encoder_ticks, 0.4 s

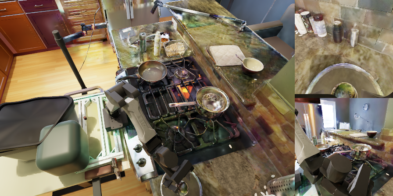R joints -65 115 65 23 -5 -2, 236 -479 66, 46 -77 -45, -86 -51 -1, 74. Camera 60 -525 865, 16 56 -81, 96 -28 0
1306,3357,2790,2310,1989,2023,74

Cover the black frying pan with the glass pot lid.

1310,3403,2832,2318,1999,2025,74
